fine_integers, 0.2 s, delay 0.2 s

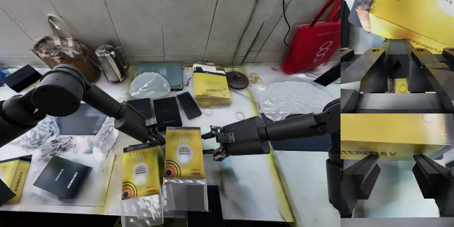R 431 -212 144, 9 55 -83, 99 1 11, 43. L 440 -46 146, -10 -50 -86, -93 -27 27, 0. Camera 288 -99 635, 49 4 -87, 4 -100 -3
43133,-21202,14409,-18888,-19614,-6775,4295,43994,-4602,14650,21584,-15124,2871,0

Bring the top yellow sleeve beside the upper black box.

43057,-22858,13066,-18953,-19559,-6813,4484,44031,-6541,13312,21382,-15363,3491,0
